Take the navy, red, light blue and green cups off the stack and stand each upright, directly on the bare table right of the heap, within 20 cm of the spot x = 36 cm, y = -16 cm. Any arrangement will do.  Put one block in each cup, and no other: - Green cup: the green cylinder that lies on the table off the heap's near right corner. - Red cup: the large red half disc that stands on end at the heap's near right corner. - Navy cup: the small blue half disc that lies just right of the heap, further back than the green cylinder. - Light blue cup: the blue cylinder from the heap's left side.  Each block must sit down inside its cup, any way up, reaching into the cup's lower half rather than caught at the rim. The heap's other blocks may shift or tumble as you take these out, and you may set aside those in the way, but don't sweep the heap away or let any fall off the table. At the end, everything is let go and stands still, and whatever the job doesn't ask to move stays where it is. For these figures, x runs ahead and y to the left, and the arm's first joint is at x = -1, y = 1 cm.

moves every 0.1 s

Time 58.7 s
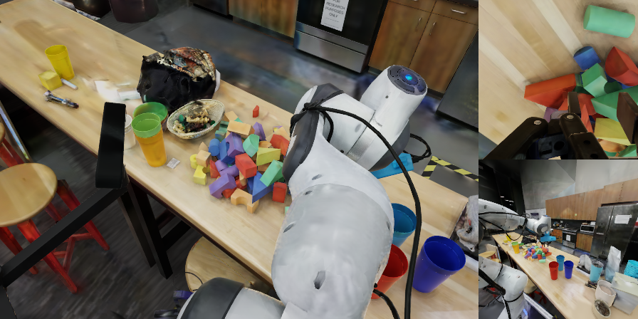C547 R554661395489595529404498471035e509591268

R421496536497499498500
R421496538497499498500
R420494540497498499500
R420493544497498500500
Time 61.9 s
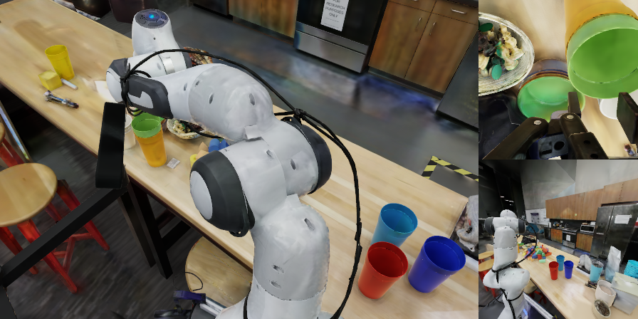C547 R432661455477593530415495448035e508595332

R502498496
R502499497
R503499497
R503499498
R503499498
R503499498
R503499498
R503500498
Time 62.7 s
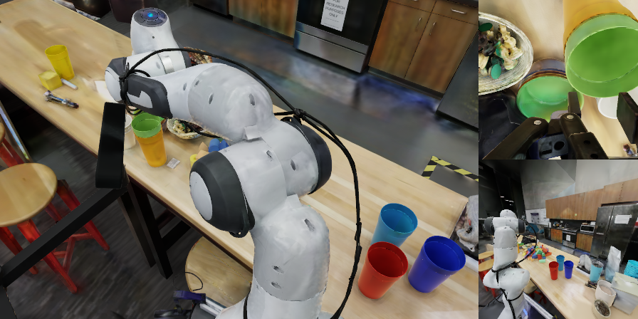C547 R432660455477593530415495448035e508595331

R503501498
R502502498
R502502499
R501502499
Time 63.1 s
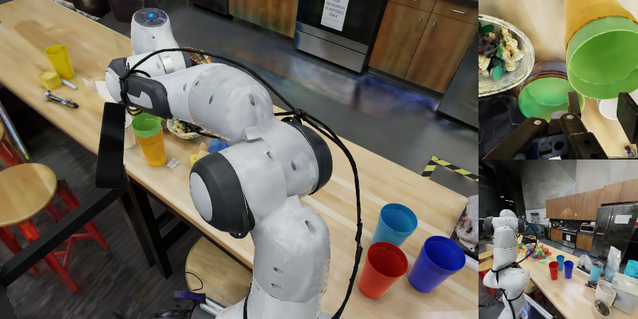C547 R433660454477593530415496448035e508594331

hold
hold
hold
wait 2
R501506504
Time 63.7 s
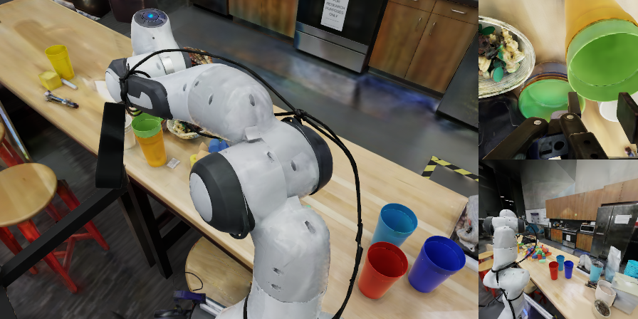C547 R433661454478593530415496448035e508594331

R503514507
R505523510
R505531513
R502534512
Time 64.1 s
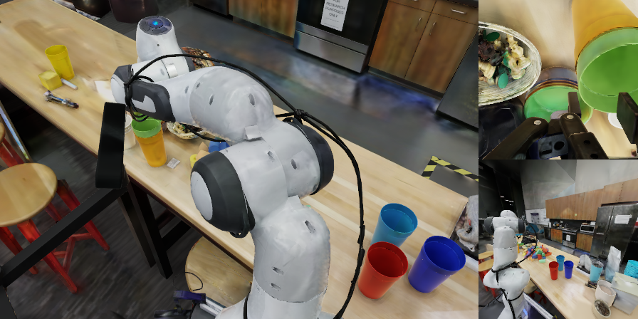C547 R436666455478593530414496449035e508594331

R499534511
R497530509
R496525508
R496520507
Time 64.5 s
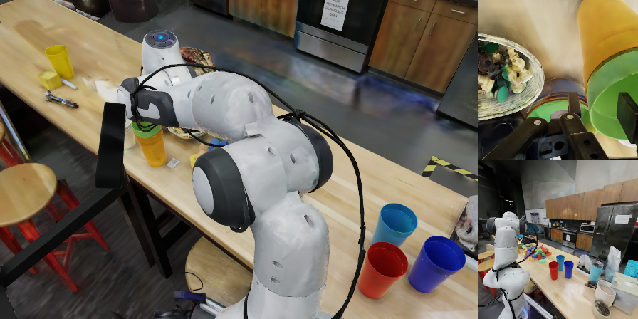C547 R436674456478593530414496449035e509596334

R495517506
R495512506
R495508506
R495505506
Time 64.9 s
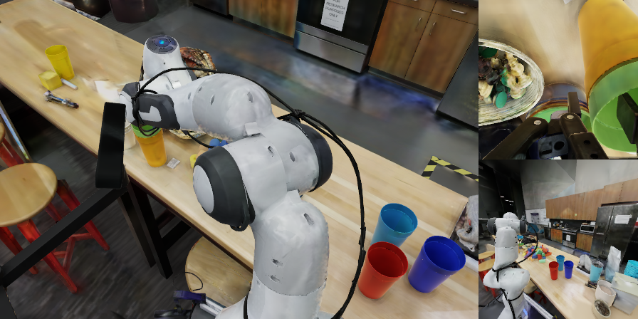C547 R436676456478593530414496449035e509596335

R495505506
R495504506
R495503505
R496501505500500500465
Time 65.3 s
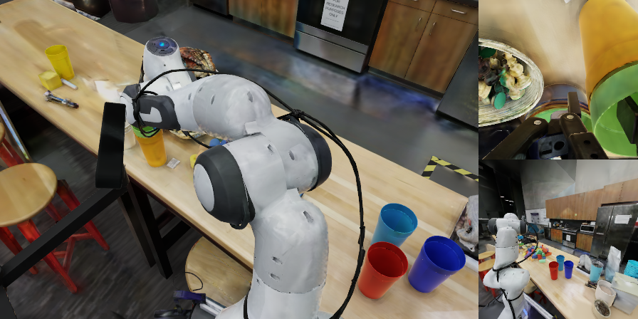C547 R436678457478593530414496448034e509597336

R497499504500500500465
R498498502500500500467
R499498501500500500485
hold
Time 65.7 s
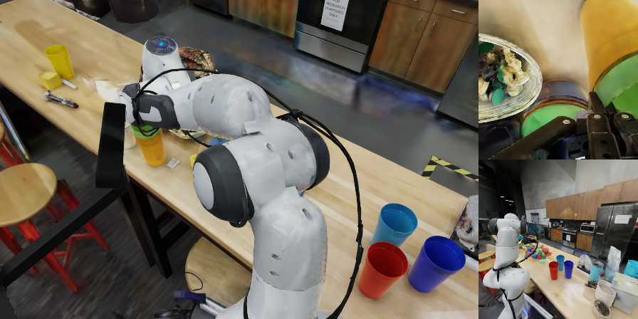C547 R435678458477593530415496448003e508597337

R501499499
R501499499
R501499498
R501499498
R501499498
R501499498
R501493498
R501487499
R501477499
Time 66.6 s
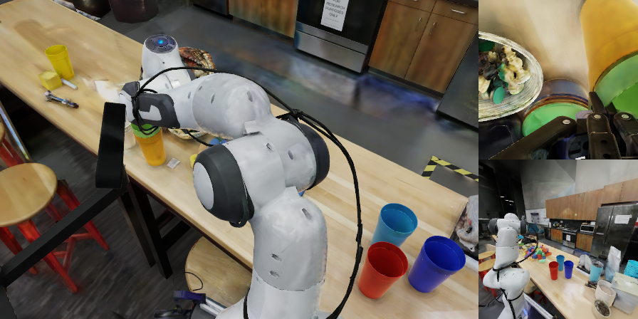C547 R435676458478593530415496448003e508597336

R501469498
R501455497
R500444495
R499436494
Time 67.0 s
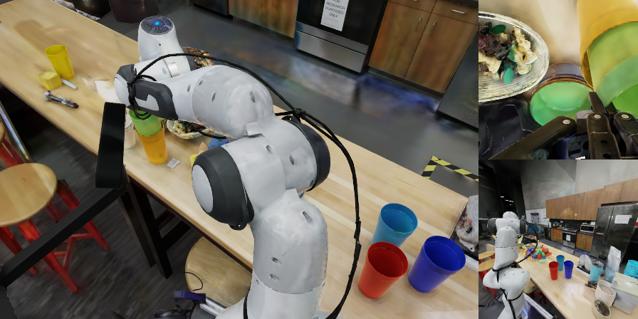C547 R436664460479593531414498449003e508596335

R497433493
R496440493
R494449494498499503497
R493463495498499503497
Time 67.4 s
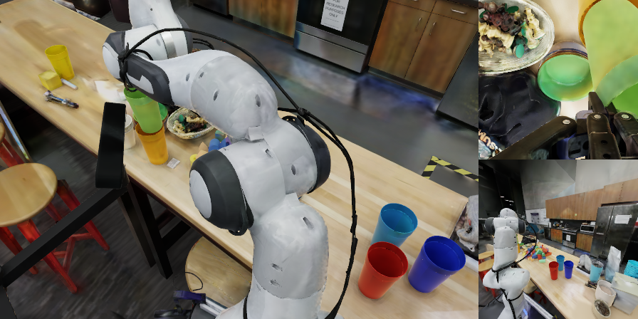C547 R437645459481593532414500449003e508595332

R492473496498499504497
R492486497498499504497
R492495497498499504497
R492500497498499504497
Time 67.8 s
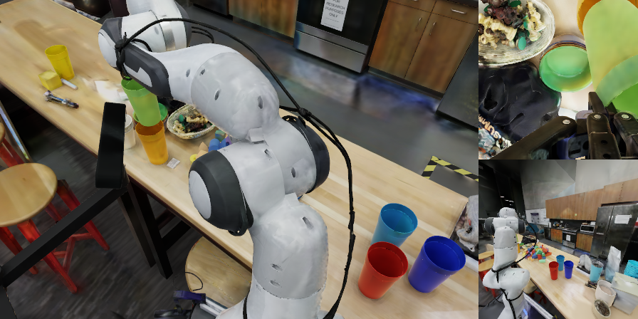C547 R437639459481593532414500450003e507595332

R492502497498498503497
R492502497498498503497
R492502497498498503497
R492502498498498503497
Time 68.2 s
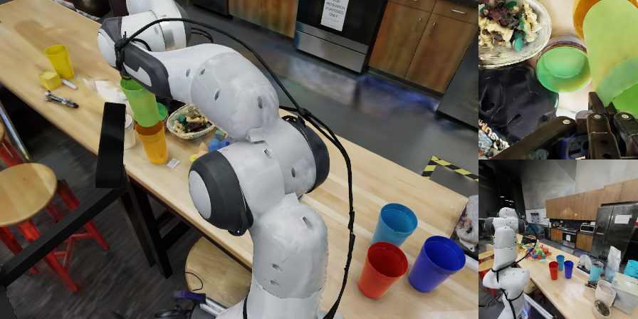C547 R436640458480593531414498450003e507595333

R495502499498498502497
R497501500
hold
hold
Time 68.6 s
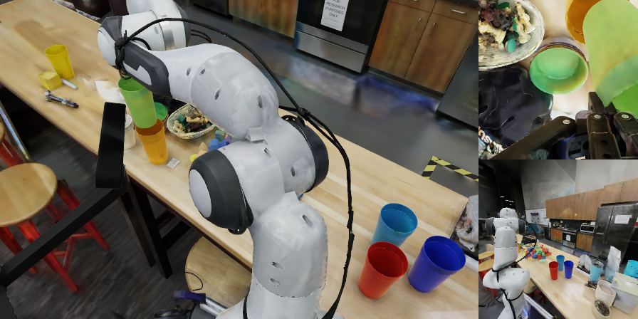C547 R435640458478593530414496449003e507596333

hold
hold
hold
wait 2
R509500495
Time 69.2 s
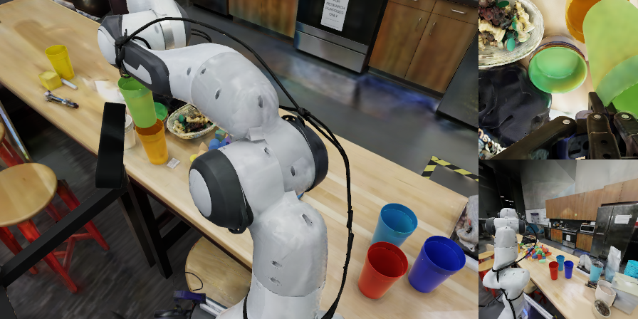C547 R435640458478593529415496448003e507596333

R517500490
R533499481
R547499470
R564498457502502498497
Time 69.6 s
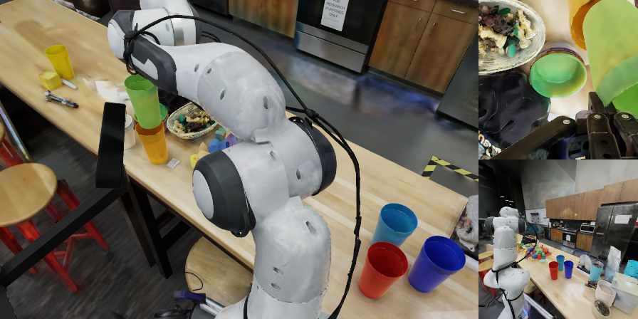C547 R441639455474593527416492446003e509593329

R576498447503503497497
R587499441504504496497
R593501438504505496497
R594503436504505496497
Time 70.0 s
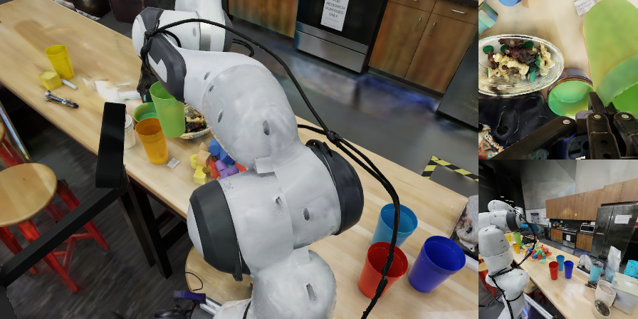C547 R463637443474593527417493445003e510587309

R593504435503505497497
R590506434502505497497
R588507433502506498497
R585508433502509499497
